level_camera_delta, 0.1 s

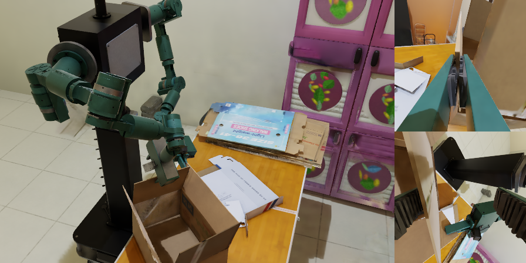R -151 892 1069, -31 77 56, -36 -64 68, 80. L -39 983 1170, 41 28 -87, -82 -30 -48, 4. Camera 1211, 0 56 83, 100 0 0

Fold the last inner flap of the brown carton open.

R476484545500500500500 L505501502500499500496
